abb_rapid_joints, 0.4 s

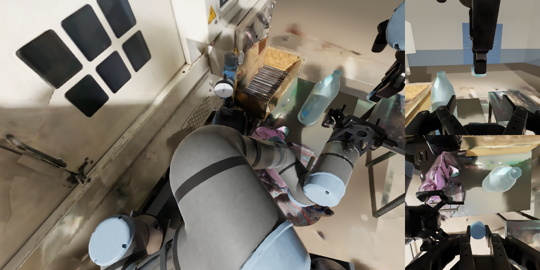R joints -80 -89 -94 -87 90 -54, 502 -348 312, 0 0 -100, 90 -44 0, 30. L joints -142 -133 -98 43 114 -3, 475 -333 256, 88 -46 -11, -46 -89 0, 87. Camera 64 11 748, 46 20 -86, 21 -97 -11
T_ROB_R: MoveAbsJ [-79.7,-89.4,-93.8,-87.0,90.0,-54.1], vmax, fine, tool0;
T_ROB_R: g_MoveTo 30.4;
T_ROB_L: MoveAbsJ [-141.6,-133.0,-97.6,43.4,113.8,-3.1], vmax, fine, tool0;
T_ROB_L: g_MoveTo 87.1;

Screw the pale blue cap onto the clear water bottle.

T_ROB_R: MoveAbsJ [-78.7,-92.7,-89.5,-88.1,90.0,-54.3], vmax, fine, tool0;
T_ROB_R: g_MoveTo 4.7;
T_ROB_L: MoveAbsJ [-139.0,-131.8,-100.7,41.3,110.9,-4.5], vmax, fine, tool0;
T_ROB_L: g_MoveTo 87.6;
